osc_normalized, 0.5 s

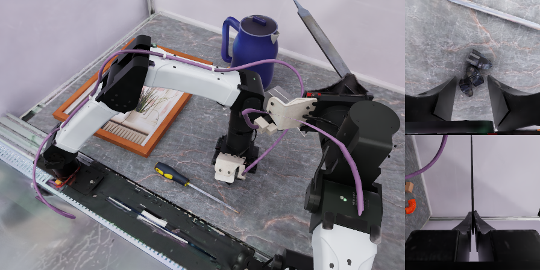R 275 -240 350, 90 43 0, 0 -1 100, 4. L 216 -82 27, -33 -9 -94, -27 96 0, 53. Camera -205 -227 716, 54 31 -78, 50 -87 0

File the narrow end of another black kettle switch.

[0.000, 0.000, 0.000, 0.000, 0.000, 0.000, 1.00, 0.000, -0.001, -0.001, 0.008, 0.001, -0.004, -0.28]
